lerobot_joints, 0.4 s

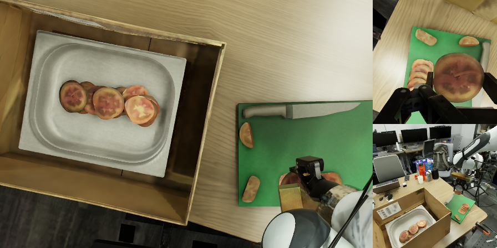R joints -9 1 -10 -135 17 127 40, 453 -104 246, -5 28 -96, 95 31 4, 64. Camera 670 83 1256, -13 4 -99, 15 -99 -6
{"j1.pos": -9.0, "j2.pos": 0.5, "j3.pos": -10.0, "j4.pos": -135.2, "j5.pos": 16.8, "j6.pos": 127.1, "j7.pos": 40.5, "grip.pos": 76}

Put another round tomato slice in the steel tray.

{"j1.pos": -1.4, "j2.pos": -8.1, "j3.pos": -1.1, "j4.pos": -136.3, "j5.pos": 13.8, "j6.pos": 126.0, "j7.pos": 63.5, "grip.pos": 77}
